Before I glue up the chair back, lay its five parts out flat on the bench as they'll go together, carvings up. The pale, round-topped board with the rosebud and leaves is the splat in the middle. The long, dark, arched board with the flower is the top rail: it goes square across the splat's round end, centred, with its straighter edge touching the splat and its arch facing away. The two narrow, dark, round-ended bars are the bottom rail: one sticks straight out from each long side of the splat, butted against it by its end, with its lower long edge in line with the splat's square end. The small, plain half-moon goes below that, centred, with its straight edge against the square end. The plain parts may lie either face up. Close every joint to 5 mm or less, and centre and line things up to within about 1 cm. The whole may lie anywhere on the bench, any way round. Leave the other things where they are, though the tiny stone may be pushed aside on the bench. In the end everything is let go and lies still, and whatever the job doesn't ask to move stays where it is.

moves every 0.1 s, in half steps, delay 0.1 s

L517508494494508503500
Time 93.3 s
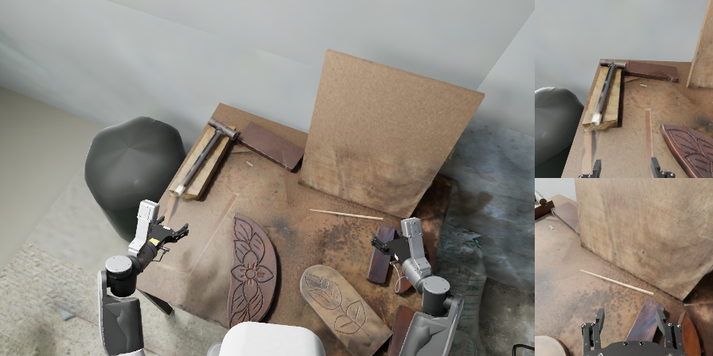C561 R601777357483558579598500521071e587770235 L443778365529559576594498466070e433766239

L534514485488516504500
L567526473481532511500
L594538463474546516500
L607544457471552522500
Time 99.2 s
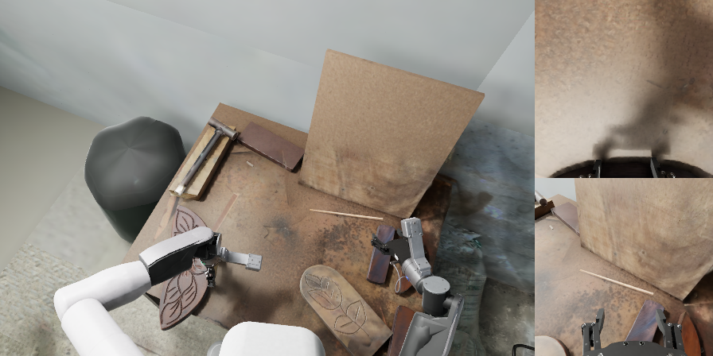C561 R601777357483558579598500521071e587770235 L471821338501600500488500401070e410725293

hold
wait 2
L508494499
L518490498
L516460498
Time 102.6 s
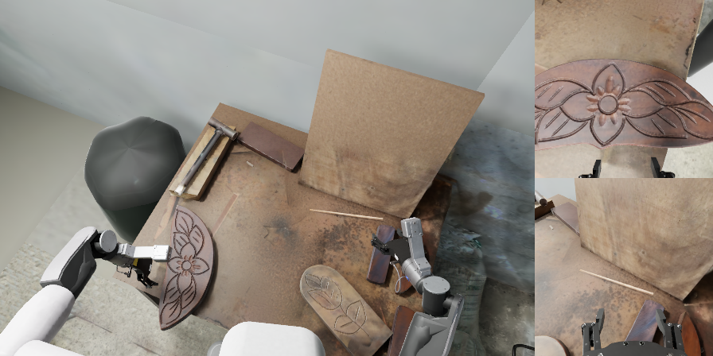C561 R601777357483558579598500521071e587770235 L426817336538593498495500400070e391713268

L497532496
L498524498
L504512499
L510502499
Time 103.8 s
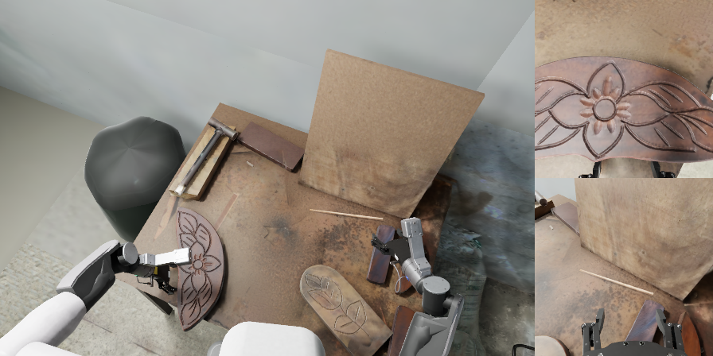C561 R601777357483558579598500521071e587770235 L442821333537593506517500401070e391714266

L550498495500484498500
L550498497502484498500
L552498497500486500500
L554498499500486500500
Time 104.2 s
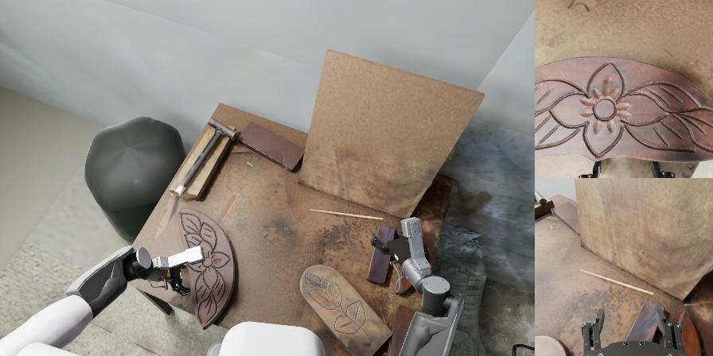C561 R601777357483558579598500521071e587770235 L451821332535593511530500404070e392715267

L555496502502484498500
L555498502500484498500e508528503
L551498505500484498500e511532507
L555498506500484498500
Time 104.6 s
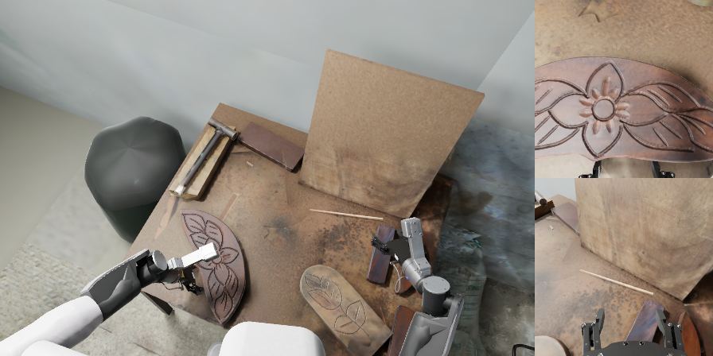C561 R601777357483558579598500521071e587770235 L460821333534593516542500409070e393719268

L551498507500486498500
L554496509502486498500
L550498511502484500500
L552498513500484498500
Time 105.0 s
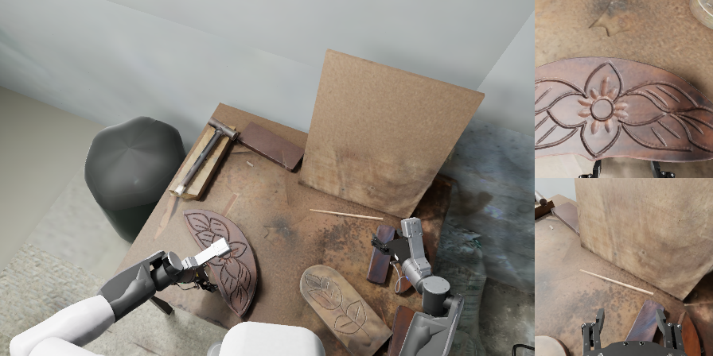C561 R601777357483558579598500521071e587770235 L470820335531593520553501415070e396725271

L553498515500484498500
L551498517502484498500
L549498519502484498500
L547498520500484498500
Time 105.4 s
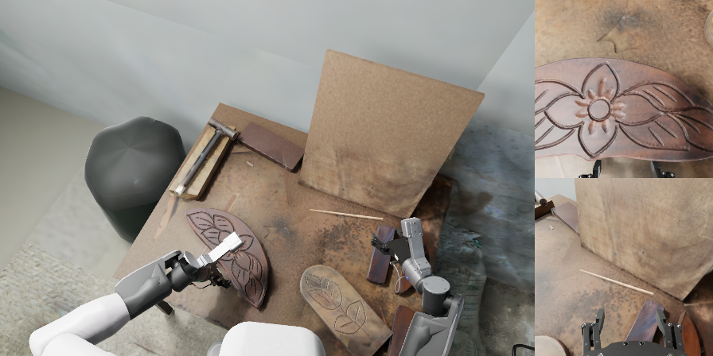C561 R601777357483558579598500521071e587770235 L479820339529593524563500423070e402733274

L545498522500484498500
L546498524502484500500
L544498526502486500500
L546498528500486498500
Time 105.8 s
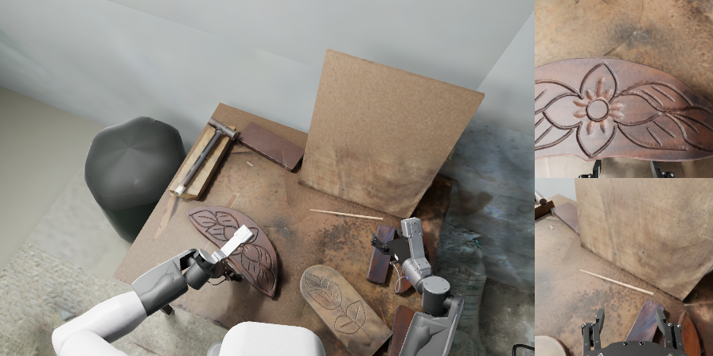C561 R601777357483558579598500521071e587770235 L487820343526593527572501431070e409741277

L543498530500486498500
L543498530502486498500e538518529
L539498533502484500500e537510533
L535496537502486502500
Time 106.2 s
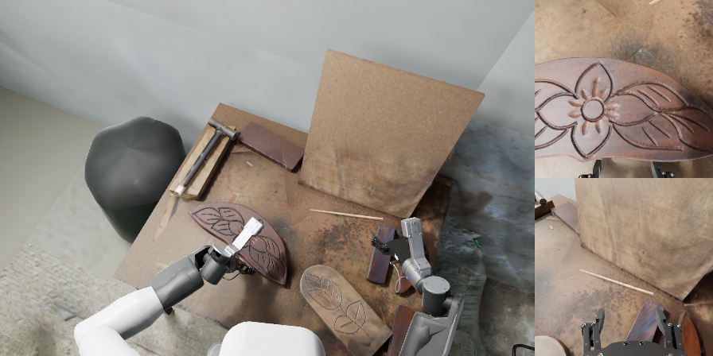C561 R601777357483558579598500521071e587770235 L495821348523593529579500439070e417747281

L538494539502486500500
L538494539502486498500
L531494534502488498500
L524494529502490500500e524492529
